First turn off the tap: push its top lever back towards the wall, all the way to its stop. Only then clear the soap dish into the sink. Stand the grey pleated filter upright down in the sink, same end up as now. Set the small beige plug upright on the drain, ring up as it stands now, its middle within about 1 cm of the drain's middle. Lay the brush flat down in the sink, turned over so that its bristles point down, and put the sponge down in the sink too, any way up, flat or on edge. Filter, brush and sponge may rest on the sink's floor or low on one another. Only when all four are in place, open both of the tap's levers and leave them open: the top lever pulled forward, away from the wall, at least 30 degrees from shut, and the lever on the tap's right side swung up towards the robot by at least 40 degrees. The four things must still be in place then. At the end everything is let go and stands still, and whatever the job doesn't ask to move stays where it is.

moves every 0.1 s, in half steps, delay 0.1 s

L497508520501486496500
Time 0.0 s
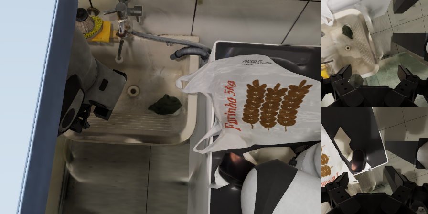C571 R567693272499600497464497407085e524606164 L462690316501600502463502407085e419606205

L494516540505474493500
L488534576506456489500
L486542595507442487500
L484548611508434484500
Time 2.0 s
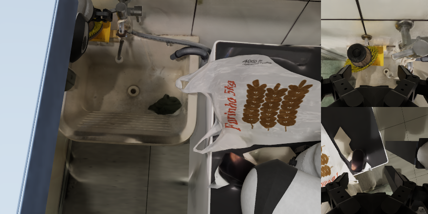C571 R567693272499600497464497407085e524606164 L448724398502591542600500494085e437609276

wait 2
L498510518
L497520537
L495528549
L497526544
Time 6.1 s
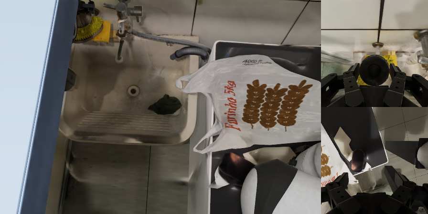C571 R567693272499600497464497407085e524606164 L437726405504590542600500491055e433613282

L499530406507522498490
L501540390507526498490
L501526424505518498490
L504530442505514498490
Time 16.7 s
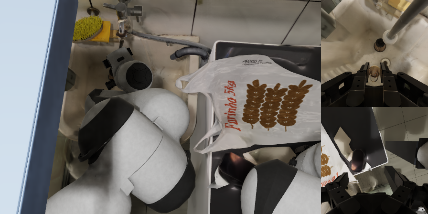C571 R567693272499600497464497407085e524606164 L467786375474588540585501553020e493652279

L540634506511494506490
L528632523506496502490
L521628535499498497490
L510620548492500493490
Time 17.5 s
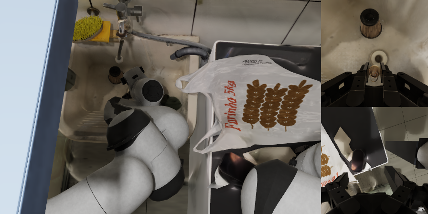C571 R567693272499600497464497407085e524606164 L472833384476591535583501556020e491694290

L505534523494504494490
L502516511
L505506504
L503498503
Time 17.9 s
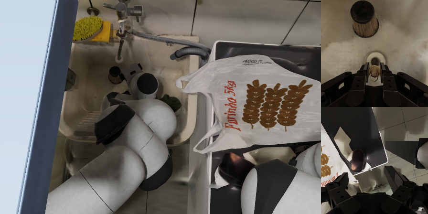C571 R567693272499600497464497407085e524606164 L472839388480593531584500554020e484700295

L503498503
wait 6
L491518514
L484536528
L486548529
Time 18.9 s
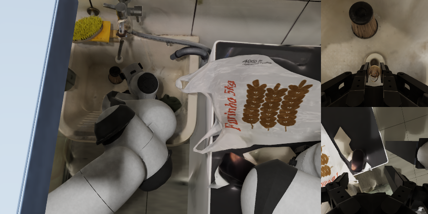C571 R567693272499600497464497407085e524606164 L472841389479593531584500554020e483702295

L493544519
L502520505
L504504501
hold
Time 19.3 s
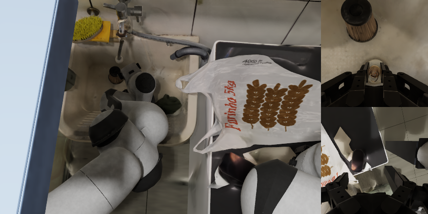C571 R567693272499600497464497407085e524606164 L470847392480593532584500554020e479710296

hold
hold
L500498500498498499540
L500498500498498499540
L501474485503496503540
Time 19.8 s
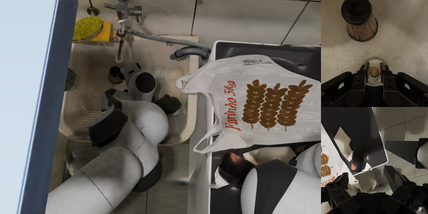C571 R567693272499600497464497407085e524606164 L470847392480593531584500554029e481708295

L501452473509494505540
L504410446511490510540
L504384434513486511539
L489362437511484510531e577372444
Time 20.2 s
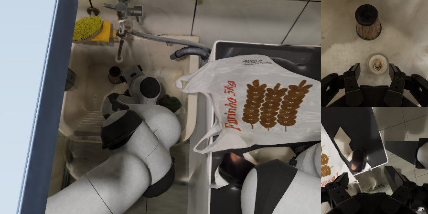C571 R567693272499600497464497407085e524606164 L471832385473589536580500560063e490696290

L478360443508486507522e553370451
L462360459501490503514
L458358470500492500506
L454362475495494496500
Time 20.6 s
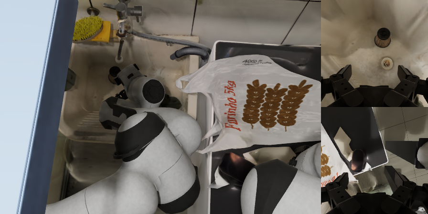C571 R567693272499600497464497407085e524606164 L467807376468587537576500565085e498673282

L449364482492496493500
L443366486488496492500
L443364493488496492500
L446366491491494490500
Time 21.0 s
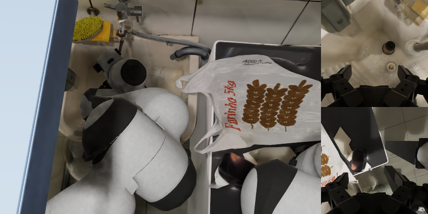C571 R567693272499600497464497407085e524606164 L454775374472591530573500568085e489642278

L450366491491492490500
L448376509491470484500
L449382531492448480500
L462412554493434478500
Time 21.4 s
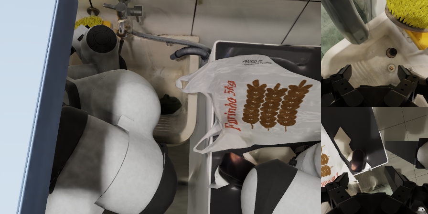C571 R567693272499600497464497407085e524606164 L443749376478595520556496583085e480626273

L473438558495428477500
L481466565497424478500
L484474569497424478500
L489482566497428480500
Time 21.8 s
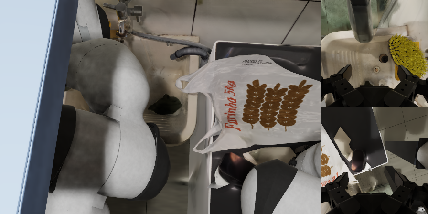C571 R567693272499600497464497407085e524606164 L438739388486599508502492600085e477628279

L494488566498430480500
L498496554499442485500
L499500546498452487500
L501498532499466491500
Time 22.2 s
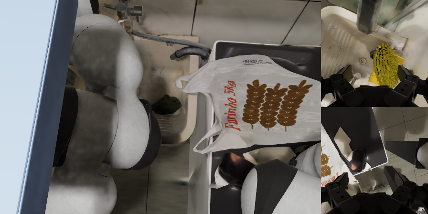C571 R567693272499600497464497407085e524606164 L436737399495600503458495591085e474635288

L500498523500478494500
L502500511501490496500
L504500506
hold
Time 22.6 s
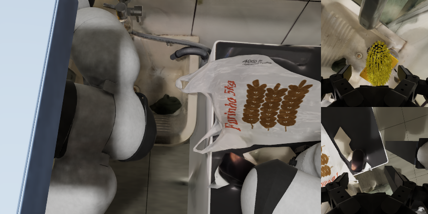C571 R567693272499600497464497407085e524606164 L436737401498600503449496586085e473638292

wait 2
L503524510501504498500
L504548518500506500500
L503574522500506500500
L503578520
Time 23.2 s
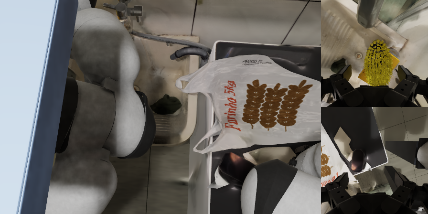C571 R567693272499600497464497407085e524606164 L436743403498600503452497587085e473640294

L502558513
L499538508
L501514503
hold
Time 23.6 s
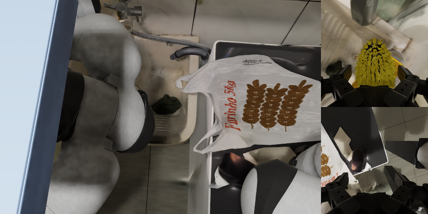C571 R567693272499600497464497407085e524606164 L437755405498600502452497588085e472647298

hold
hold
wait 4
R481506517497508508483 L502498501500502500460
R462512535493516514483 L502498501500502500460
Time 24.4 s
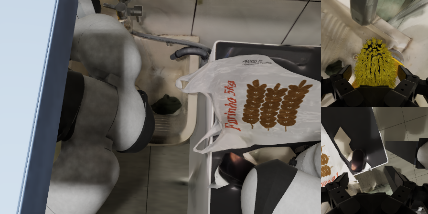C571 R566693272498600497463497407083e525606166 L437755405499600503453497588083e472647298

R430522566486528527486 L500498500500500500460
R414526588482538534495 L498500499500500500460
R401528599480542539500 L500500500500500500460
R401528599480542539500 L500500500500500500460
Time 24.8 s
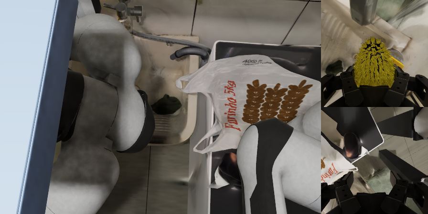C571 R549699288473596490443475422068e532600185 L437755405499600503453497588062e472646298

R398526597482542540500 L496474492500502500460
R398526597482544540500 L493450483500504500460
R397528599482544540500 L500438458499526496490
R399530600482544538500 L507448439496544492490
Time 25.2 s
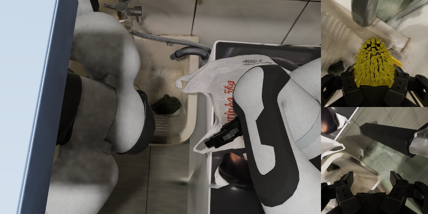C571 R528705307443582491433447448068e538600208 L436746402500600503461497592062e472640294

R398530602482544538500 L512466419498562489490
R398528602482544538500 L514470414498574489490
R400530603482544540500 L532466399498576482490
R400532603482544540500 L545460391497572480490
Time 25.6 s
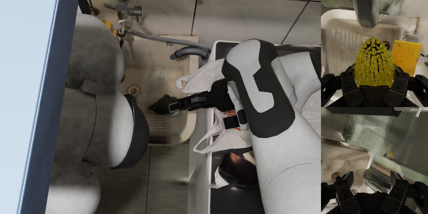C571 R509710325423564501438426475068e540604225 L440741387509600499504501600062e468626285

R404530598485542537500 L566454396498546476490
R408528593486540533500 L578452405496522475490e432424423
R424520577487534529500 L575460427495508479490e439444438
R439518565489528524500 L564466444493498483490
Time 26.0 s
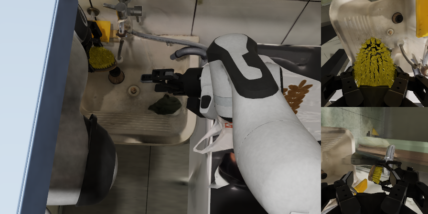C571 R487717346411541521458409503068e540612241 L457731364527596491533500594062e456610270

R462514546492520516500 L540478465495496490490
R471510534494514511500 L533484473498498495490
R486504516498506506500 L512490489
R497502508 L501494498
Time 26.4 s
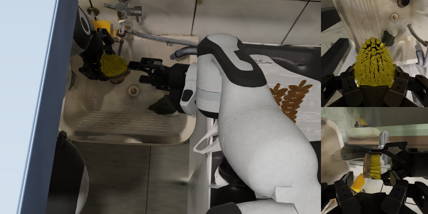C571 R481718352411534529467406511068e539616246 L464728358532594489532500595062e450606264

L495498502
hold
hold
hold
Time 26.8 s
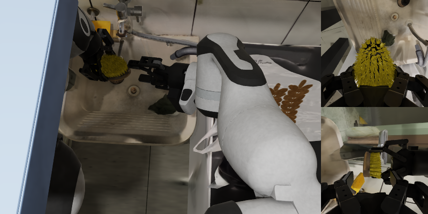C571 R481718353411534529467406511068e539617247 L463727359532594489531500595062e449605264

R481508506
R466514511
R451522519
R450522522
R462516518
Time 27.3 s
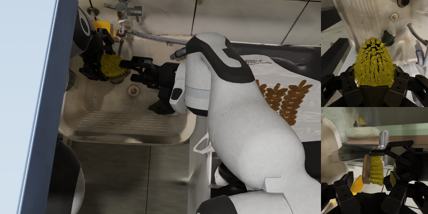C571 R474721354410534529468406511068e538619250 L463727359532594489531500595062e449605264

R474510514
R491504507
R499502504
hold
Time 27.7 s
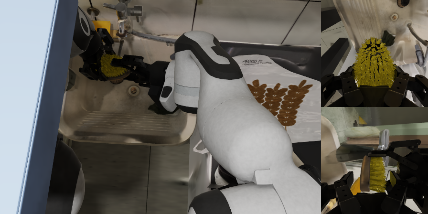C571 R470723356411534529468406511068e536621252 L463727359532594489531500595062e449605264

hold
R499500502500502500460
R499500502500502500460
R499500502500500500460
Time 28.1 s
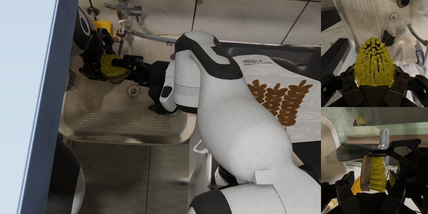C571 R470723356411534529468406511060e536621252 L463727359532594489531500595062e449605264

R498500499500500500460
R500500500500500500460
R500500500500500500462
R500500500500500500464
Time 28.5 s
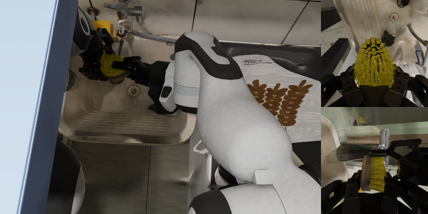C571 R470723357411534529468406511036e536621252 L463727359532594489531500595062e449605264

R498500499500500500464
R498500499500500500464 L500500500500500500524
L500498500500500500524
R500500500512496496490 L495484502500500500524
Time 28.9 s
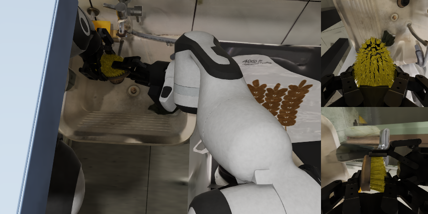C571 R469723356411534529468406511036e536621252 L463727359532594489531500595068e448605263

R500500500522492493490 L490470505500500500517
R502500501550480484490 L486458504501500498509
R502500501577470474490 L485458501
R502500501589466470490 L489470500502500507500
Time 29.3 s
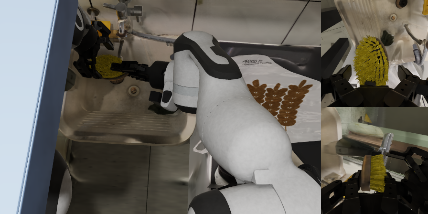C571 R469723356411535529458414471036e536621252 L461720360533594490531499595085e444604261

R502500501594464469490 L494478500503500516500
R502500501594464469490 L503488499506500519500
R502500501595464470490 L501494496506500519500
R502500501591466471490 L498500495507500517500
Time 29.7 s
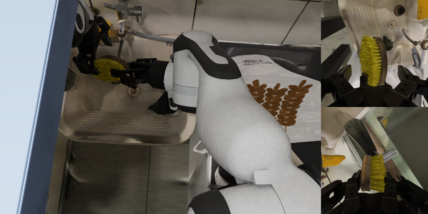C571 R469723357411535529457457420036e536621252 L460717360522597492532501595085e439602259

R502500501557478482490 L499502497505498510500
R502500501557478482490 L503502499505498510500
R502500501583468474490 L499502497504500514500
R502500501595464472490 L504500499507500517500
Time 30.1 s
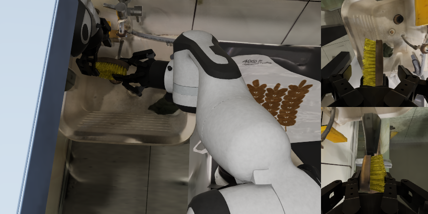C571 R469723357411535529478522405036e536621252 L460717360511599496531501595085e436601257

R502500501595464470490 L505500498507500515500
R502500501591466471490 L501502498507500515500
R500500500557480482490 L501502496503500510500
R502500501557480482490 L503500499502500507500
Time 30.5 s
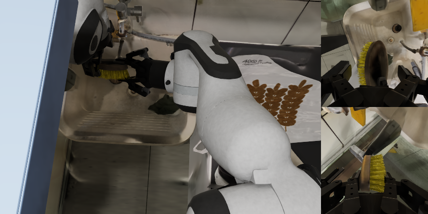C571 R469723357411534529506574433036e536621252 L461717360500600500531500595085e435601256

R502500501584470472490 L501502498503500510500
R502500501581470474490 L500500500502500507500
R502498501567476479490 L505500498
R502500501534488489490
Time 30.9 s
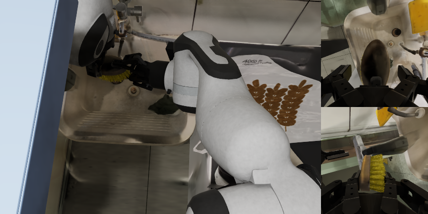C571 R469723357411534529529593479036e535621252 L461717360496600501531500595085e435601256

R502498501507498498490
hold
hold
L496526501
L492550504
